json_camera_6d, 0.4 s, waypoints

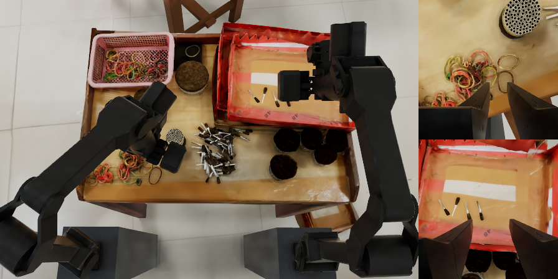R 232 -121 755, -3 -16 99, 100 -3 2, 39. L -147 31 814, -2 27 96, 92 39 -9, 18. Camera 882, 2 -30 -95
{"right": {"position": [0.232, -0.121, 0.755], "rotation": [-0.025, -0.986, -0.164, 0.999, -0.029, 0.024], "gripper": 0.039}, "left": {"position": [-0.147, 0.031, 0.814], "rotation": [0.398, -0.880, 0.258, 0.917, 0.388, -0.091], "gripper": 0.018}}

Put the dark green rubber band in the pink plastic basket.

{"right": {"position": [0.237, -0.113, 0.746], "rotation": [-0.004, -0.982, -0.191, 1.000, -0.009, 0.025], "gripper": 0.039}, "left": {"position": [-0.127, 0.085, 0.825], "rotation": [0.408, -0.869, 0.280, 0.913, 0.395, -0.103], "gripper": 0.018}}
